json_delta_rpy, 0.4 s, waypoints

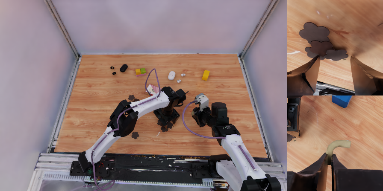R 254 -226 97, 68 44 -59, 56 -83 1, 9. L 240 -99 17, -4 4 -100, 56 -83 -6, 52. Camera -144 -19 973, 51 6 -86, 2 -100 -5

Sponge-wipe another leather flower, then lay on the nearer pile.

{"right": {"position": {"x": 0.1, "y": 0.0, "z": 0.0}, "rotation": {"roll": 0.0, "pitch": 0.1, "yaw": 0.0}, "grip": 0.00}, "left": {"position": {"x": 0.0, "y": -0.3, "z": -3.4}, "rotation": {"roll": 0.0, "pitch": 0.4, "yaw": 0.4}}}
